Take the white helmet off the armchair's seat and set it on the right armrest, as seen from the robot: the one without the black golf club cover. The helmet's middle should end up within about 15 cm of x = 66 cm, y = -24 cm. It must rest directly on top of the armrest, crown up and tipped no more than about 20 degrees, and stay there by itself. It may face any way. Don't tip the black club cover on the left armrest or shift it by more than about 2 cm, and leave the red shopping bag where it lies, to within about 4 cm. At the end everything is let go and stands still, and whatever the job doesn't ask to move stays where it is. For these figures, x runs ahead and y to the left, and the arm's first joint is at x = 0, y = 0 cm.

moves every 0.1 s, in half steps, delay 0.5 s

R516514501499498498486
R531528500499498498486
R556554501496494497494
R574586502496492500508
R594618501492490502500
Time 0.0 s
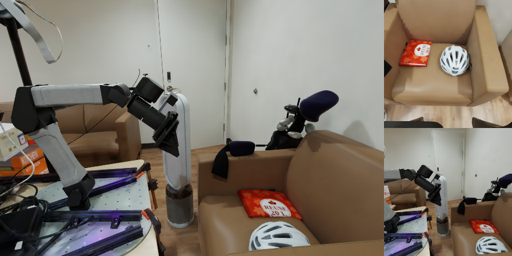C518 R489564392577564506508499400074

R608626498493488499500
R622622499492486493500
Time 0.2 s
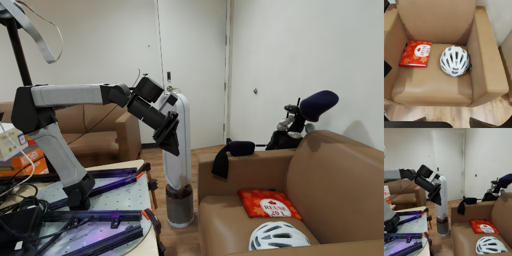C518 R490563392578563506508499400059

R629616500494486487500
R630610501493484486500
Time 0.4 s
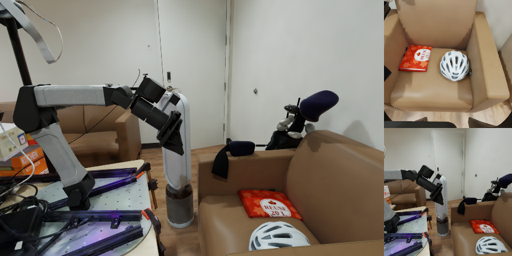C518 R494565392579561506509499400061

R630610501493484486500
R631604500492484484500
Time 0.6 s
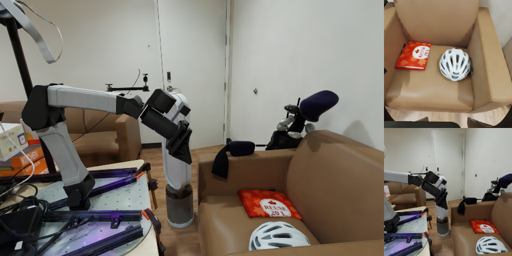C518 R503577393577563507511497401059

R639594501493484481500
R640586501494484478500
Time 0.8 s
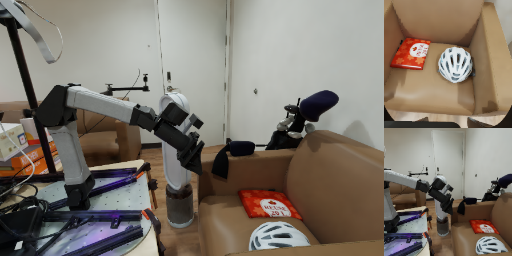C518 R510585393577564507513496401059

R639588501495484480500
R632596498494484483500
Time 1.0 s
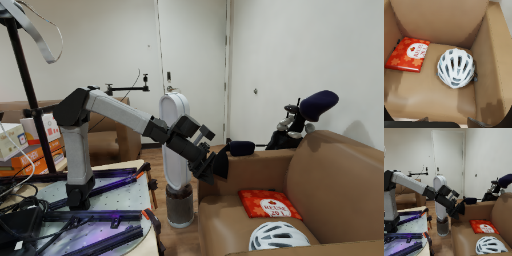C518 R518595393577563509516494402059

R626606499493484486500
R613604498492486488500
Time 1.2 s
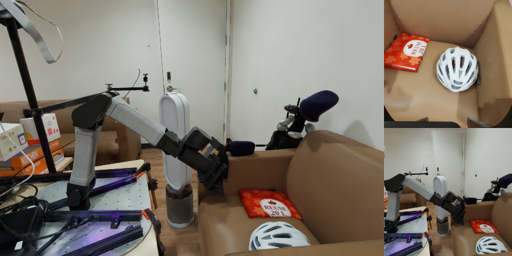C518 R527606393577563510520492402059

R599602498492486493500
R579588497493488495500
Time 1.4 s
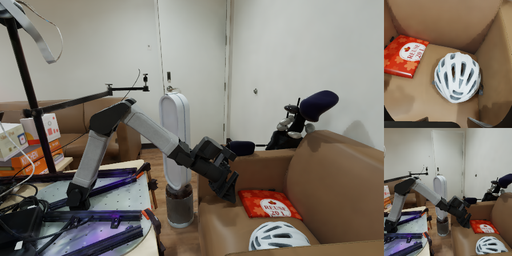C518 R541615394580559513523490403059

R564578495494488496500
R539566492496492500500
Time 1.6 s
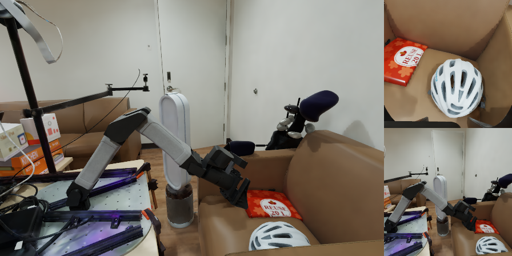C518 R552623394581556515526488404059

R522562491495494504500
R501556493497496508500
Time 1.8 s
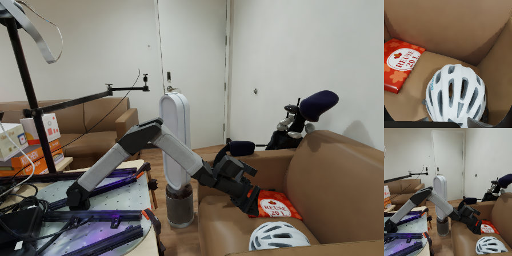C518 R561631394583554516528485405059

R490550494498496510500
R483550493499496512500
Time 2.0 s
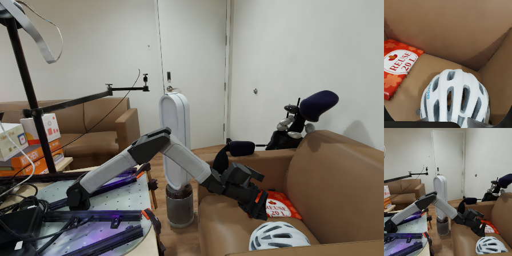C518 R567634395584552517529483406059

R483548493499496512500
R483548493499498512500
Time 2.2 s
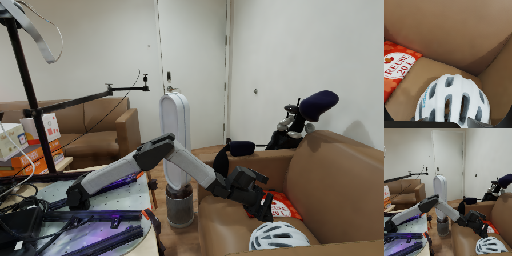C518 R572636395585549518530482406059

R482548491497498512500
R483546493499498512500
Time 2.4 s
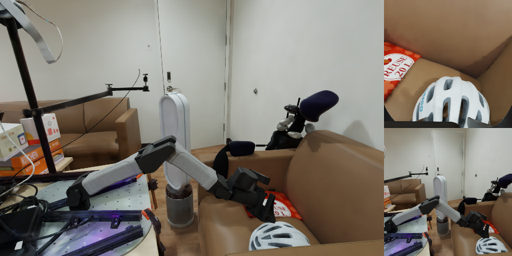C518 R573636395586548518530481407059

R486534494498498510500
R492516497
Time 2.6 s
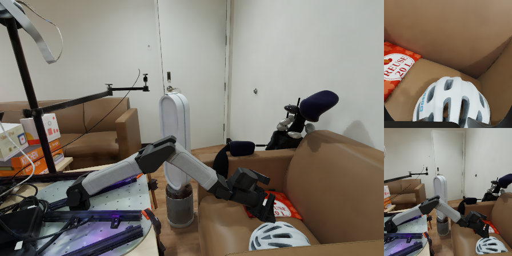C518 R573636395586548518531481407059

hold
R506488504
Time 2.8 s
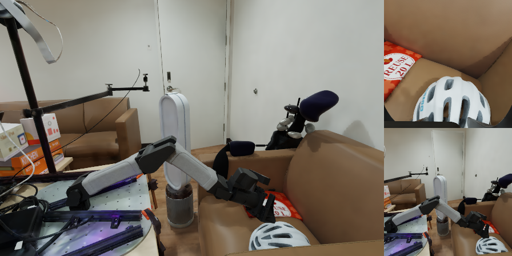C518 R573637395585549519531481407059

R506488504
R506488504
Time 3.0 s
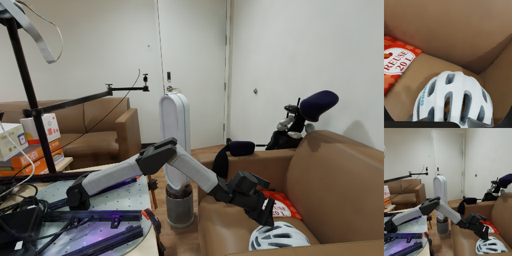C518 R571643394583553519533482407059

R504492503
R502494504
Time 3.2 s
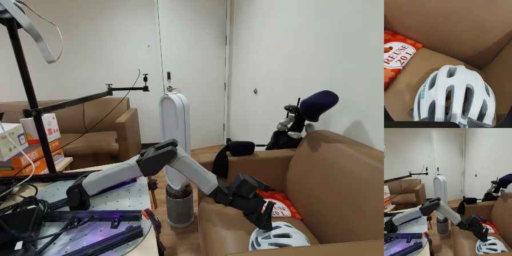C518 R570644393582554519533482407059

R502494504
R502494504
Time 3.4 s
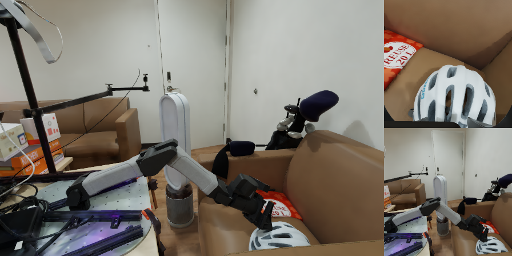C518 R570644393582554519533482407059

R502494504
R503494501
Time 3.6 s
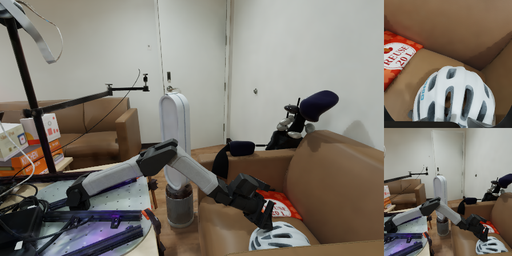C518 R571643393582554519533482407059

R515506504502500499500
R527518505
R525520506
R511544504503500505500
R496564502503500512500
R495568503503500512500
R490566503502500513500
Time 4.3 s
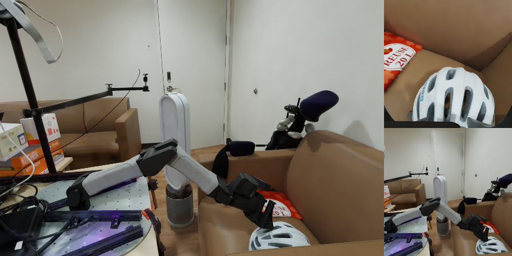C518 R572642394583552519533481407059

R488556503502500513500
R492548502503500510500
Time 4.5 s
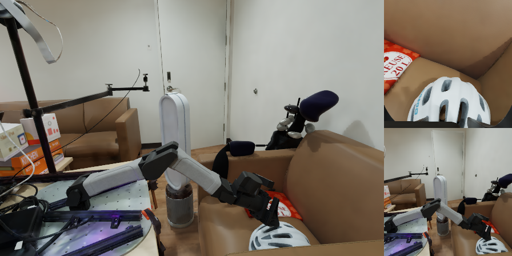C518 R577640394585549519532480407059

R495540503504500507500
R492542502504500507500
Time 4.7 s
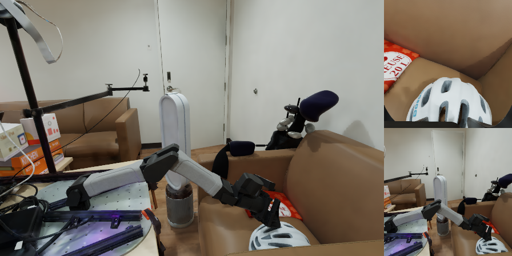C518 R578642394585549519532480407059

R488546503502500508500
R486546503502502508500
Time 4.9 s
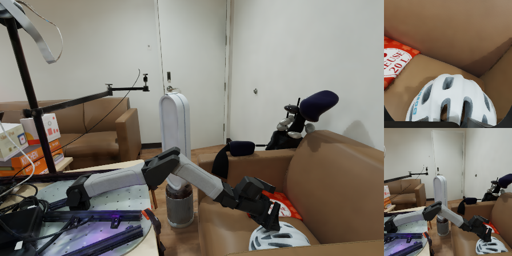C518 R578646394584550519533481407059

R487540502502502508500
R489534501501502506500
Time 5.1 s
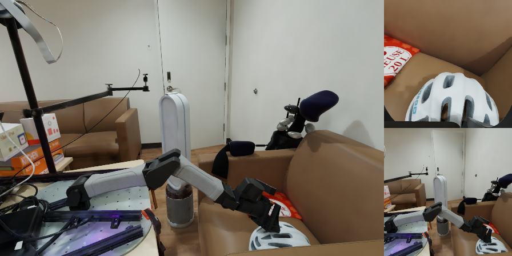C518 R578647394584550519533481407059

R491530500503502505500
R491528500503502505500
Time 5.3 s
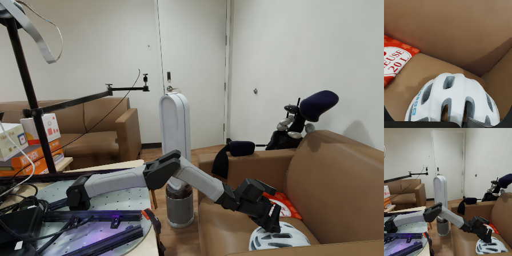C518 R578648394584550520533481407059

R491528500503502505500
R491524500
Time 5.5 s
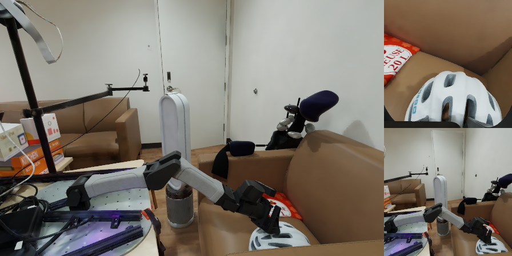C518 R578650394584551520533481407059

R494516501
R497506499
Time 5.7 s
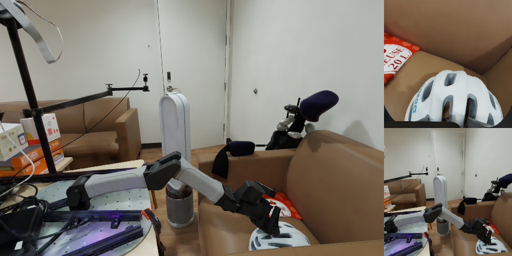C518 R578650394584551520533481407059

hold
hold
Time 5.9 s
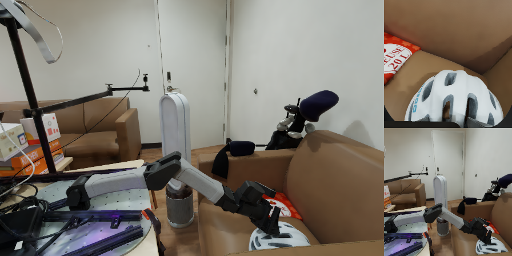C518 R578651394584551520533482407059

hold
R500498500500500500460
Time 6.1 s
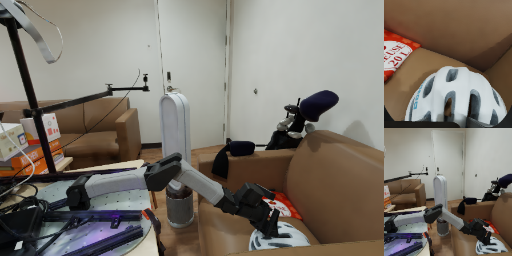C518 R577653394583552520533483407059

R500498500500500500460
R498500501500500500460
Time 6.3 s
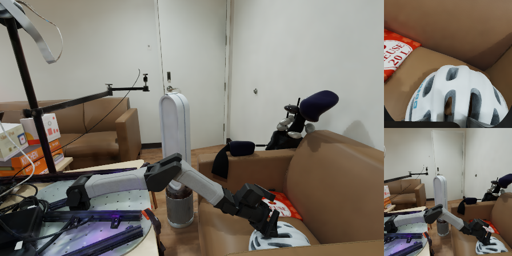C518 R577653394583553520533483407059

R497502499498500501460
R497502499498500501460
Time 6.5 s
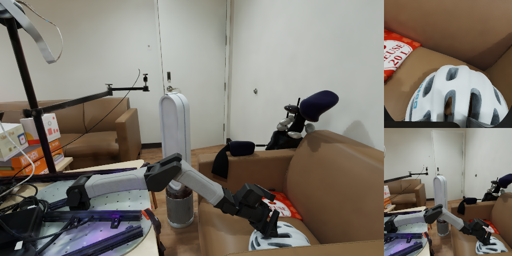C518 R577653394583553520533483407059

R497502499498500501460
hold
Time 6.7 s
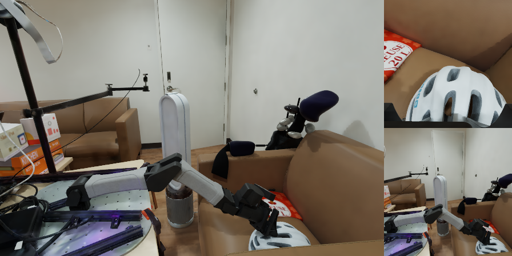C518 R577653394583552520533483407048

hold
R495492503
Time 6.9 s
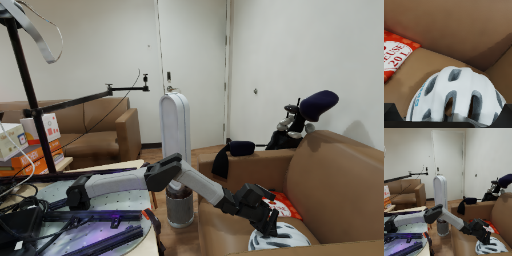C518 R577653394583552520533483407047

R491484504
R486466511
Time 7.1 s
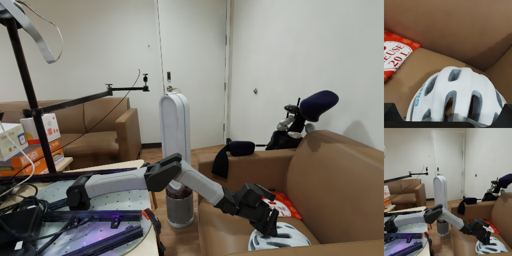C518 R577653394583552520533483407047

R481448516
R475418526
R476390534
R479350539499496494490
R489310541499496485490
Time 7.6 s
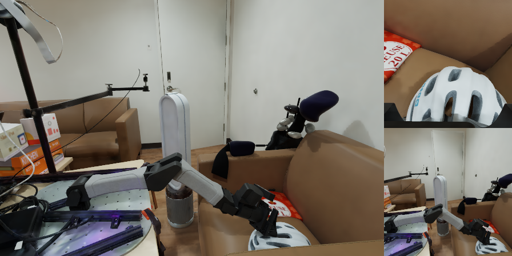C518 R576653394583552520533483407047

R498274532500496478490
R507248519499496470490
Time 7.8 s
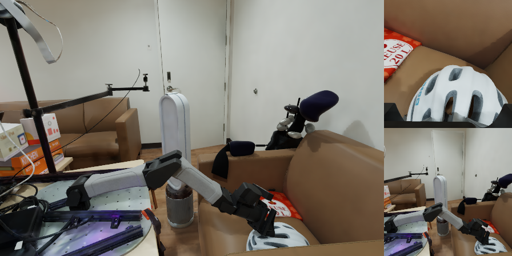C518 R574653394582554519532483407046

R510240506499496467490
R504248500498496468490
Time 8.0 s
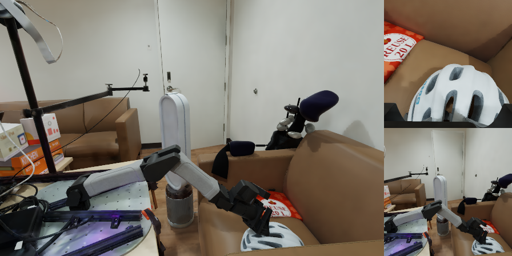C518 R567651396577561518533485407045

R494264496496496473490
R482282495495496476490
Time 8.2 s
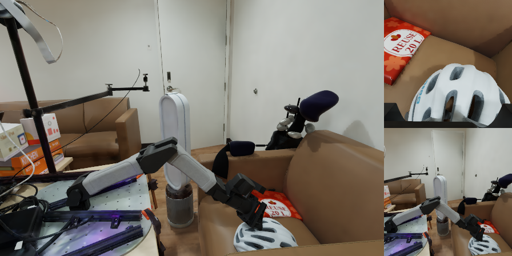C518 R562645399574564520536487408045

R473302476493496481490
R467312456493494481490
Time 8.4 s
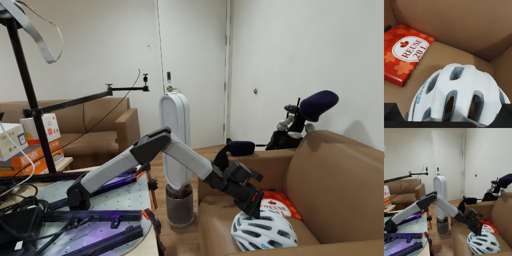C518 R561634400576562520536486408045

R473346417493494481490
R479374379493494481490
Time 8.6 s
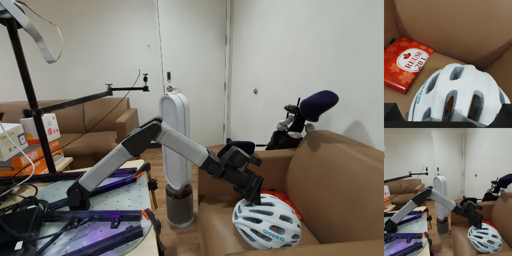C518 R561619400578559521536485408045

R485408351493496481490
R488430343491494482490
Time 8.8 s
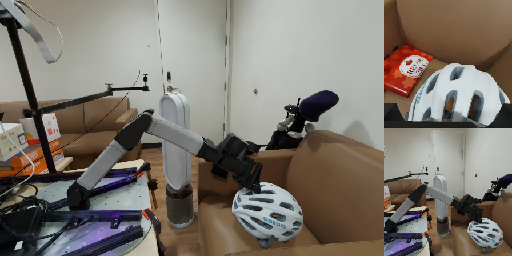C518 R559607400580557521536483408045

R492446357492490479490
R499446376491486478490
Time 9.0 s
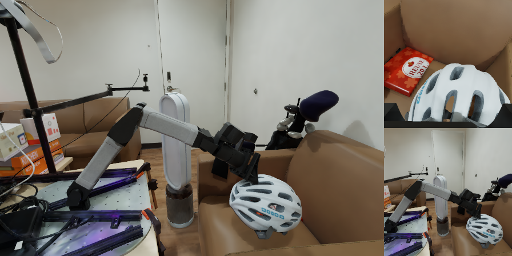C518 R556598399579557521537483409045

R512452401492482475490
R520462417492482475490
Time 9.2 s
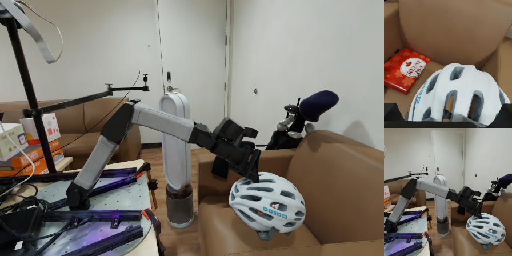C518 R554592389580556521536482409045

R528472435493482477490
R535478445493484477490
